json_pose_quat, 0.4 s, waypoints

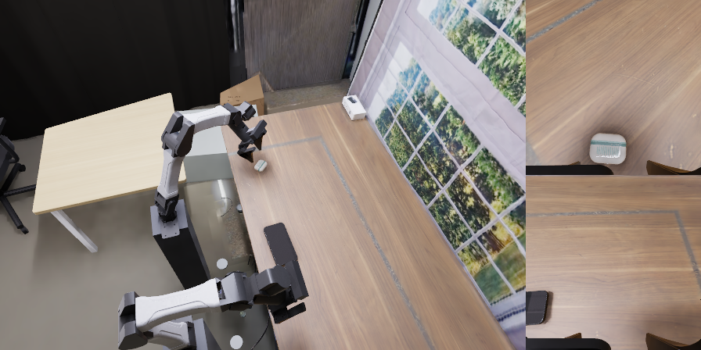R 336 -259 217, 72 -3 -69, -4 -100 1, 73. L 411 402 91, 52 -44 -73, -67 -74 -3, 74. Camera 191 -502 1197, 16 57 -80, 96 -27 0
{"right": {"position": [0.336, -0.259, 0.217], "rotation": [0.011, 0.920, -0.016, 0.391], "gripper": 0.073}, "left": {"position": [0.411, 0.402, 0.091], "rotation": [0.120, 0.867, -0.339, 0.345], "gripper": 0.074}}

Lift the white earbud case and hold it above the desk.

{"left": {"position": [0.409, 0.423, 0.059], "rotation": [0.137, 0.870, -0.373, 0.293]}}
